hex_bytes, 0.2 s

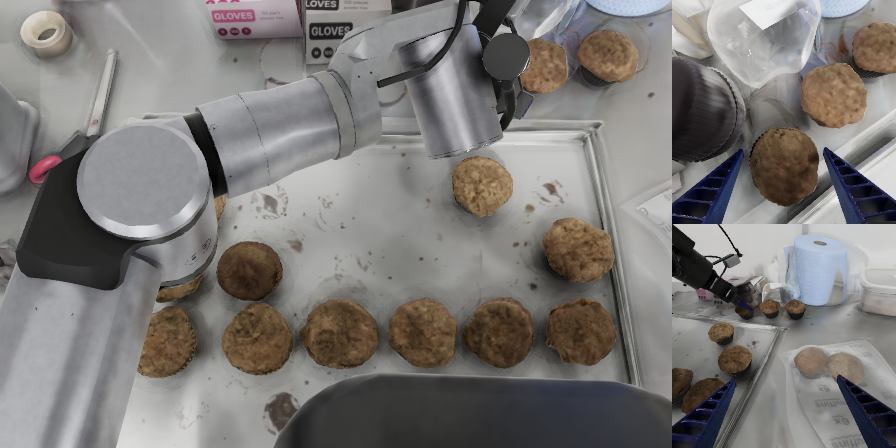R 450 532 89, -33 29 90, 94 4 33, 103. L 182 644 414, 35 76 55, 84 0 -53, 82. Camera 698, 0 95 32, 100 0 0

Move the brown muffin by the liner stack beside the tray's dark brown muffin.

8008008008008008000007B97FC84880080080041D
